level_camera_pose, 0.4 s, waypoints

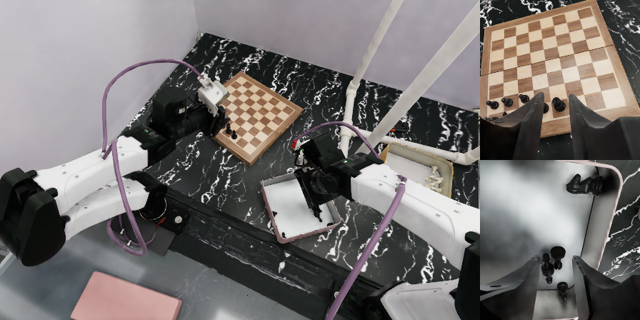R 214 663 260, 0 94 34, 92 -14 38, 34. L -40 566 466, 72 27 64, 62 17 -77, 26. Camera 712, 1 87 49, 100 -1 0
R553666315500594534592486538034 L490642367572527564562517423026

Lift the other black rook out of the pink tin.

R554666315501594533591486538034 L491639365572527564560521423026
